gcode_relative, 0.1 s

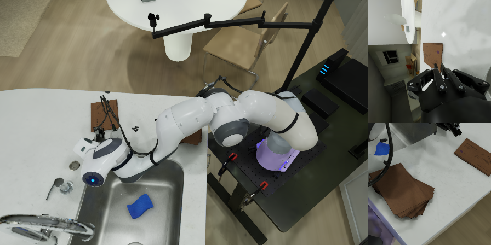R 621 -492 51, -34 -79 -51, 22 46 -86, 15. Camera 681 196 1039, -33 -44 -84, -81 59 1

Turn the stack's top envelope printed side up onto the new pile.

G91 G1 X-15.8 Y3.2 Z2.2 A1.5 B-0.8 C-0.7 S15.6
